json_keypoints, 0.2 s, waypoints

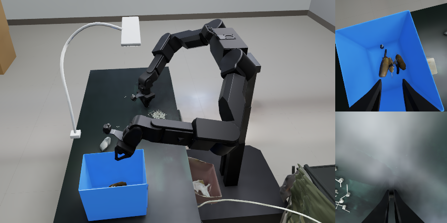R 392 -213 12, 0 0 -100, 58 -82 0, 7. L 522 478 245, 49 -12 -86, -24 -97 0, 32. Camera 432 1384 1056, -9 -82 -56, -99 11 0
{"right": {"points": [392.0, -212.9, 132.2, 383.8, -201.7, 12.2, 399.7, -224.1, 12.1]}, "left": {"points": [463.2, 493.3, 348.8, 515.7, 453.0, 245.3, 528.5, 503.8, 245.3]}}

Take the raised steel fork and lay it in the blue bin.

{"right": {"points": [391.3, -215.0, 132.9, 385.4, -203.8, 13.0, 399.4, -223.7, 12.9]}, "left": {"points": [463.2, 492.3, 348.4, 515.3, 451.9, 244.7, 528.5, 503.4, 244.8]}}
